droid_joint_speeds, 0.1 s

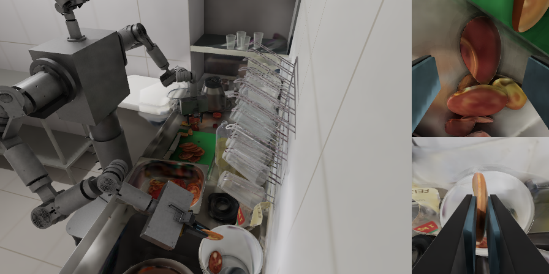R joints 136 -71 63 86 16 -65 -146, 619 -444 262, 84 7 -53, -3 -98 -17, 7. L joints -111 -70 144 -113 -30 107 -3, 343 333 59, -1 1 -100, -85 -53 0, 68. Camera 726 -793 888, -21 75 -63, 96 27 0

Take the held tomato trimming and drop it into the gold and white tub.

[0.00, 0.00, 0.00, 0.00, 0.00, 0.00, 0.00, 1.00, -0.06, -0.07, 0.04, 0.08, 0.00, 0.08, -0.06, 0.17]
